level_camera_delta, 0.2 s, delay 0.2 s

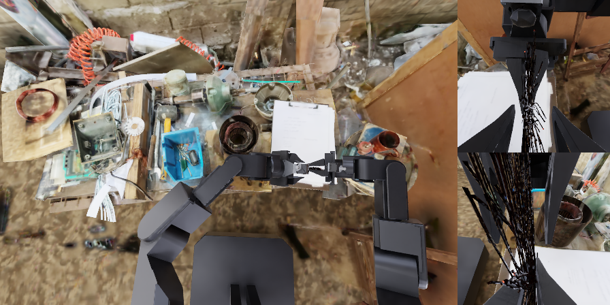R 248 672 124, -89 44 12, 5 -17 98, 7. L 223 639 110, 88 47 3, -6 17 -98, 43. Camera 885, 0 97 25, 100 0 0

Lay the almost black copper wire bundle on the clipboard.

R500500500500500500493 L500496503501499498501
